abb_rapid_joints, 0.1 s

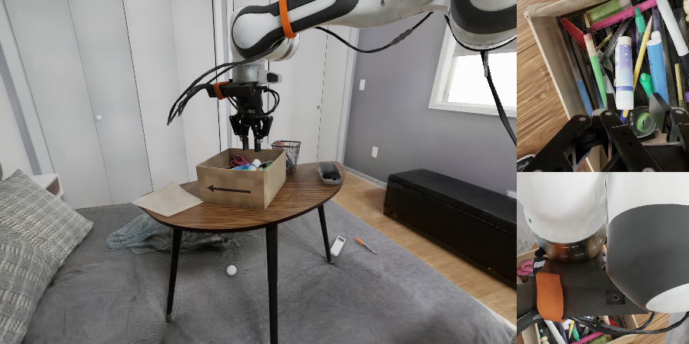R joints 14 34 9 -70 -5 101 91, 669 249 140, -1 0 -100, 92 39 -1, 39. Camera 32 611 298, 82 -49 -30, -52 -85 -3
MoveAbsJ [14.1,33.7,9.1,-70.4,-5.1,101.3,90.9], vmax, fine, tool0;
g_MoveTo 39.3;

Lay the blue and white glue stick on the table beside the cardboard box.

MoveAbsJ [14.2,33.1,9.0,-75.9,-5.5,106.7,92.0], vmax, fine, tool0;
g_MoveTo 34.3;
